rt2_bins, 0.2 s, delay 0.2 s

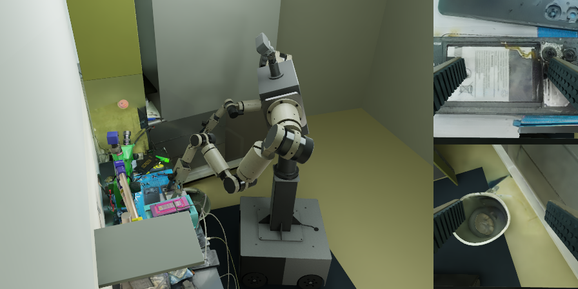R 528 -424 -141, 59 0 -81, 0 -100 -1, 76. L 604 307 7, 41 16 -90, 37 -93 0, 76. Base. Camera 314 1701 1257, 4 -82 -56, -100 -5 0

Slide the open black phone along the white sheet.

0 128 128 128 128 128 128 0 127 129 128 128 129 131 0 128 128 128
